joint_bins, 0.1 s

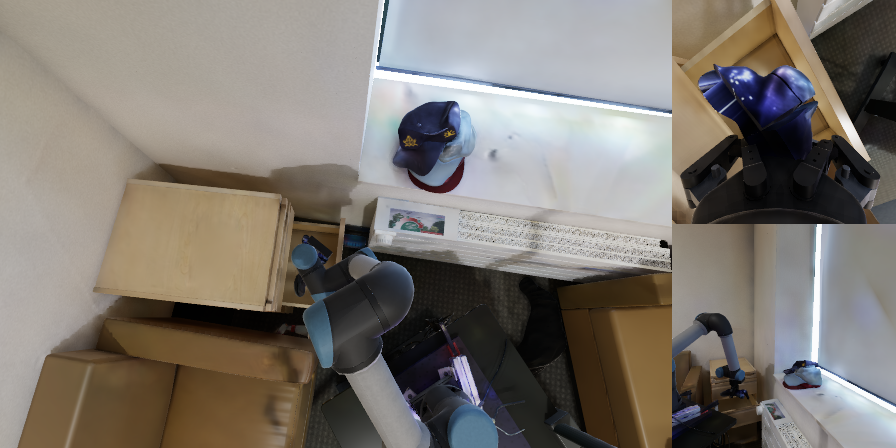R joints -181 -32 105 -164 -90 69, 580 121 -163, 1 0 -100, -94 -35 -1, 12. Camera 377 134 1226, 21 -12 -97, -51 -86 0

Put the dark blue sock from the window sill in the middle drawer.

128 138 123 123 128 128 1
